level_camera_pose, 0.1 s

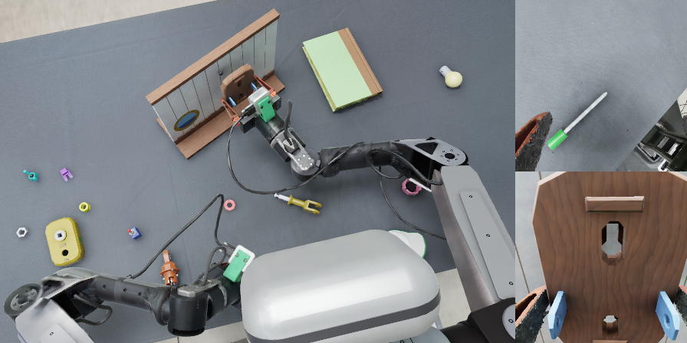R -38 859 424, -61 3 79, 79 -1 61, 82. L -29 918 9, 38 89 25, 82 -21 -53, 89. Camera 1029, 0 96 27, 100 0 0
R491715356439503579579499561082 L493729252538589525582479447089

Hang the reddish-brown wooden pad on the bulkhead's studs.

R488714355438502578578500562062
